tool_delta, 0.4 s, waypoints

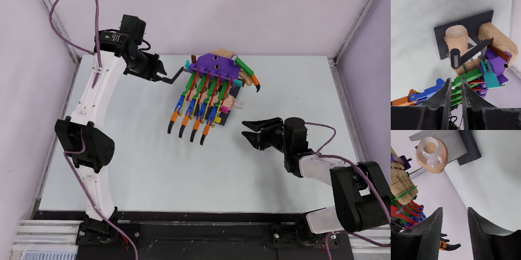R 164 848 506, -51 43 74, 2 87 -49, 33. L -122 701 617, 19 88 44, 35 -48 81, 11. Camera 958, -1 86 51, 100 1 0

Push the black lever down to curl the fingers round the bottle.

R500500499501499501501 L503498504501501498501
